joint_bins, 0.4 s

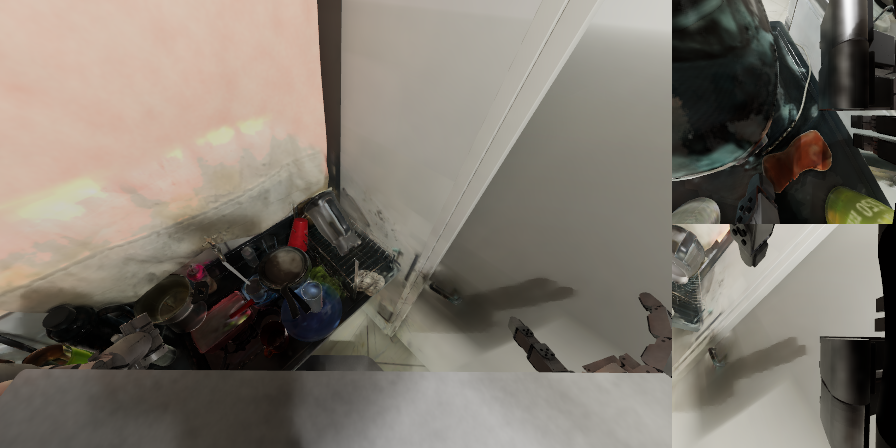R joints 78 -85 28 51 -98 -145 -4, 185 -448 447, 93 1 -37, 0 100 2, 162, tips -100 4 163, -213 -171 119, -193 -198 119, -52 -80 42, -35 -101 42. L joints -98 -72 -101 25 63 -72 58, 90 715 61, -10 -22 -97, -88 48 -1, 139, tips -108 18 158, -183 168 132, -161 191 134, -46 83 41, -29 103 40. Torso joints 171. Base. Camera 36 1 945, 66 1 -75, 1 -100 -1

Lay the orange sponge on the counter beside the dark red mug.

128 130 127 132 126 128 124 255 128 128 128 128 128 128 128 128 128 128 128 128 128 128 128 128 127 123 128 133 129 128 209 128 128 128 128 128 128 128 128 128 128 128 128 128 128 128 126 128 128 128
